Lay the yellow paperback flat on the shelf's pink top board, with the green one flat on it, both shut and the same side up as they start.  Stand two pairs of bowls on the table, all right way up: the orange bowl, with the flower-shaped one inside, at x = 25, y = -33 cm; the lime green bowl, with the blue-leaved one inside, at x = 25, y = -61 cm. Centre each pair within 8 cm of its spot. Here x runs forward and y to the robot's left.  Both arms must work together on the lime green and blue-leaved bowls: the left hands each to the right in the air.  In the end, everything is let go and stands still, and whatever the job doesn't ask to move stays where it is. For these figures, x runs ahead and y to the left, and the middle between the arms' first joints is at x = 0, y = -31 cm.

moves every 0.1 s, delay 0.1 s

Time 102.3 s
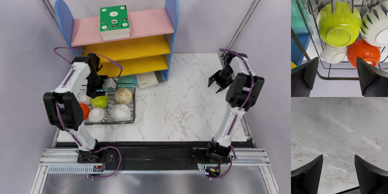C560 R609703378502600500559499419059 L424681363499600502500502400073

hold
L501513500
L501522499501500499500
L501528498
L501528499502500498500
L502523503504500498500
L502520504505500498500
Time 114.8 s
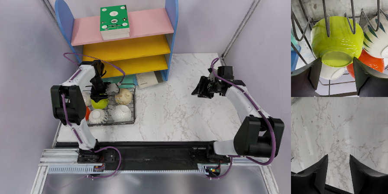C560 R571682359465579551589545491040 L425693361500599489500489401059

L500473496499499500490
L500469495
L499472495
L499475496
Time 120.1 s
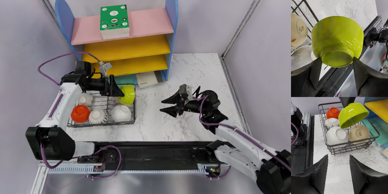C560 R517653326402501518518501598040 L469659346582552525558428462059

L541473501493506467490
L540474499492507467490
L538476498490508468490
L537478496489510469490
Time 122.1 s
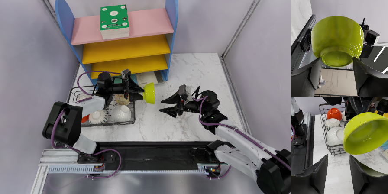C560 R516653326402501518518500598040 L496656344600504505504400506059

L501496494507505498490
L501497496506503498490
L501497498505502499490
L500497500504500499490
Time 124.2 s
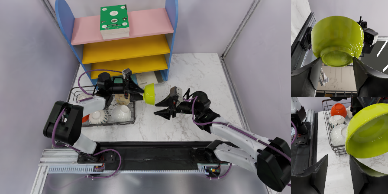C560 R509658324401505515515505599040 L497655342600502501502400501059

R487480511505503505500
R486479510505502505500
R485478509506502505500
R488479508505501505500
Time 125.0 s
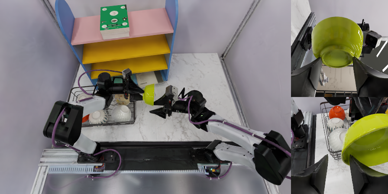C560 R505657326401504516516505599040 L497655342600502501502400501059

R496481506505501504500
R496483506504501504500
R498489504503501503500
R499495502
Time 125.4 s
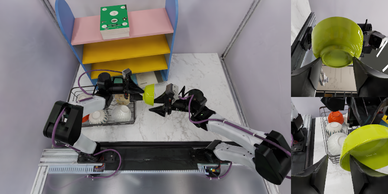C560 R504653327401501517517501599040 L497655342600502501502400501059

hold
hold
hold
hold
R500501500500500500466
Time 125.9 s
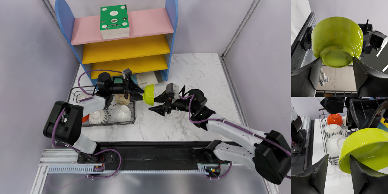C560 R504652327402500517517501598040 L497655342600502501502400501059

R500501500500500500466
R500501500500500500476
hold
R500501498
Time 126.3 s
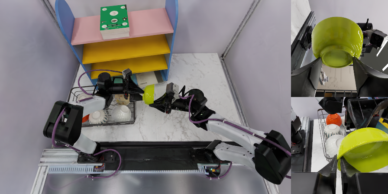C560 R504652328402500519519501598006 L497655342600502500502400501059

R500501498
R500501498500499500494 L501500500501500500514
R500501498500499500494 L501500500501500500513
R500501499500499500494 L501500500501500500512
R500498499 L501500501
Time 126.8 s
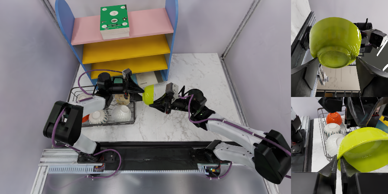C560 R504653328402501519519502598006 L497655342600502500502400501071

R500498499
R500497498
R500498499
R513499499501500499495 L487503501501497503500
R525500499501500498495 L473506501501495506500
R535510500502503490495 L465512501502491512500
R539522501502506482495 L461518500501488518500
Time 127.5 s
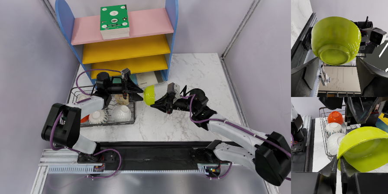C560 R507653328402501518518502598005 L494654342600504504504400497071

R538532501502507475495 L465524496499489524500
R538540501500507471495 L466528494497490527500
R540539503500507469495 L462530492495492530491
R542535504502507469495 L459531488494493531491
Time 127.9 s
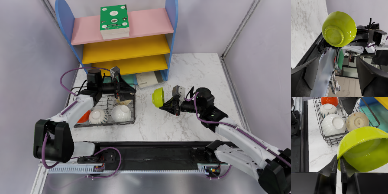C560 R518662327405523523523498597005 L483656345595525520527404491069

R544533503503506468495 L457529484493496532493
R546531502503506468495 L457527480493498532500
R548529502503505468495 L456524479492500531500
R550527501502504467495 L454522479492502531500
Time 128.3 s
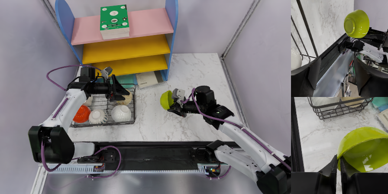C560 R528670328415544528527492596005 L472660345584548526551415493063

R552525500502503467495 L453521479491503530500
R552524499501502467495 L453522480490504530500
R553525498500502466495 L453524481488505530500
R555524498499501466495 L452525481487505529500
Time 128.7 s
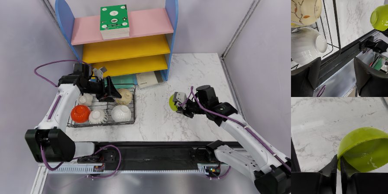C560 R540677328431565531527484595005 L460663342566571526574434493063

R556522498499501466495 L452524482487506529500
R557520498499500466495 L451523482487506529500
R557520497498499466495 L452523482487507529500
R557520496496498466495 L451524483486507528500
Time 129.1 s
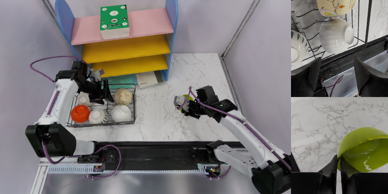C560 R555685328455584530522478595005 L446669341540589519591461491063

R555520496495498467495 L454524484485506526500
R551518495495498470495 L458522485486506523500
R545515495495498473495 L464519486487505520500
R535510493495498480495 L475513487489503513500
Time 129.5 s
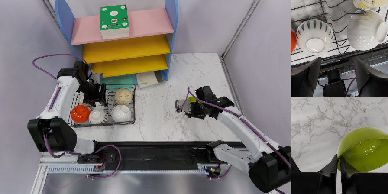C560 R565690329475593527516476596005 L434675339518598512598483487063

R531511491494499482495 L480512487489503511500
R529511489493499484495 L483513487489502509500
R528512488493499484495 L485513487488502508500
R528513487492499485495 L487514487488502507500
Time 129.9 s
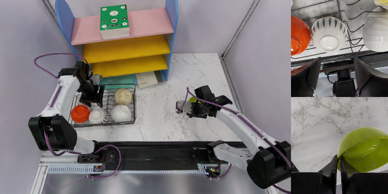C560 R569692330483595526513476596005 L430676339509599510599493486063

R526513486492500486495 L489514486488501506500
R525512487493500486495 L490513486489501505500
R524511487493500486495 L491513486489501504500
R524510488494499487495 L491514486489502504500
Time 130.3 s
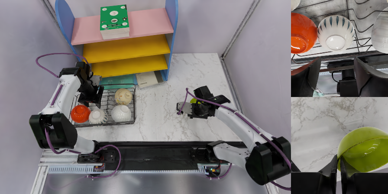C560 R572695330489597523511478597005 L427677339502600508599499485063

R522508489494499488495 L493514486489501503500
R520505489495499490495 L495513487490501502500
R518504490495500491495 L497511488491500501500
R516503490496500492495 L499510489491500500500
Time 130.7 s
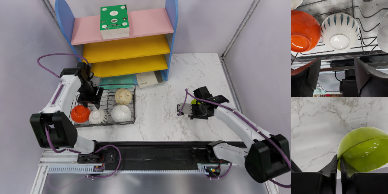C560 R574696329493597522510479597005 L425678338498600506599503484063

R516503489496500492495 L499510489491500499500
R515503489496500492495 L500510489491500499500
R514503489496500493495 L500509489492500499500
R511501491496500494495 L500505490494500499500
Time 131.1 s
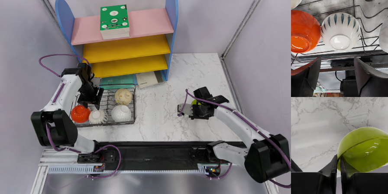C560 R576697329497598521509480598005 L425681338498600501599502483063

R507500492497500496495 L500501492497500499500
R503500495498500498495 L501499495
R501500497 L501499496
L500498498
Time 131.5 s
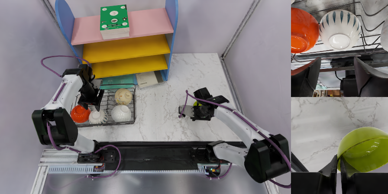C560 R579697327500598518508482598005 L425681336498600499598501483063

hold
hold
hold
hold
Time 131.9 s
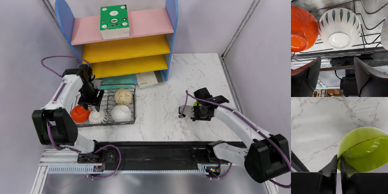C560 R579697327500598518508482598005 L424681336498600498598501483063

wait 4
R498507501499500501495 L500511499
R498513501 L500520497
R498516501498500502495 L501525496
R497515503 L500524501
R496512505 L500520507505500500500
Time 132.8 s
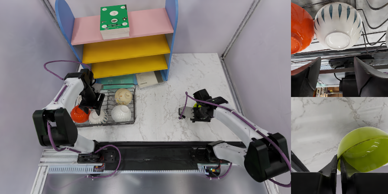C560 R579700325501599516508484598005 L425686332499600494598500483063

R496510506 L500517508505500500500
R496509505 L500514508505500500500
R496508504 L500512508505500500500
R496506504 L500509508504500500500
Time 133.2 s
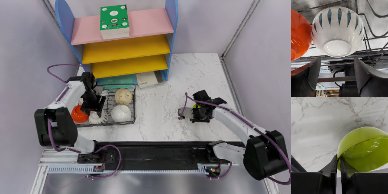C560 R579703326500599516508484598005 L425692332499600495598501483063

R497507504 L500509508504500500500
R497508504 L500509508504500500500
R497510503 L500511506503500500500
R497509503 L500510505
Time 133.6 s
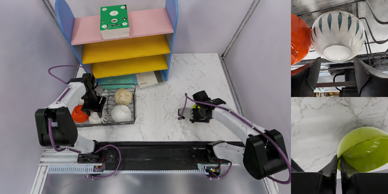C560 R579704326500599516508484598005 L425694332498600496598501483063

R497506504 L500507506
R497504504 L500504507
R497504503 L500503506
R497504502 L500503505
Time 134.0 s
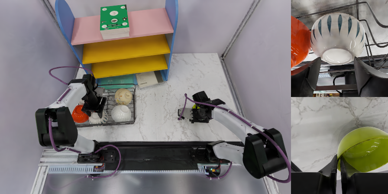C560 R579705326500599517508483598005 L425695332498600497598501483063

R497504502 L500503505
R498504501 L500503504
R498503500 L500503504
R499503499 L500503504
